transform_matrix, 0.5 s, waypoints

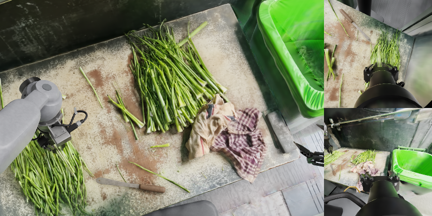R 297 -436 196, 75 33 -57, 39 -92 -2, 88. L 429 288 80, -19 15 -97, -41 88 22, 18. Camera 136 20 1163, 32 -7 -95, -21 -98 0
right matrix: 0.533 0.388 0.752 0.297 0.210 -0.922 0.327 -0.436 0.820 -0.016 -0.573 0.196; gripper: 0.088
left matrix: -0.891 -0.414 -0.187 0.429 -0.443 0.883 0.153 0.288 0.102 0.219 -0.970 0.080; gripper: 0.018

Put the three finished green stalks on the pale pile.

left matrix: -0.851 -0.480 -0.212 0.428 -0.518 0.832 0.197 0.346 0.082 0.278 -0.957 0.053; gripper: 0.011
